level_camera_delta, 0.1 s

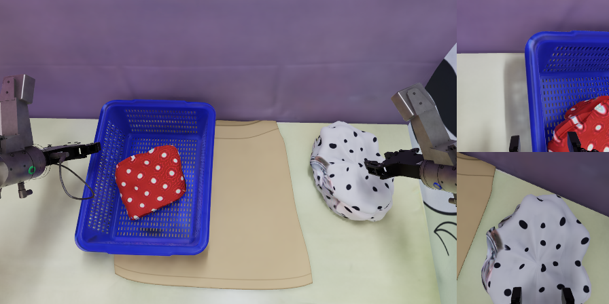R 304 662 282, -20 86 46, 92 0 40, 40. L -301 678 319, 26 80 54, 96 -27 -5, 48. Camera 831, 0 91 42, 100 0 0

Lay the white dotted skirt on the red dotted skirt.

R499500501500500500501 L500500500500500500501
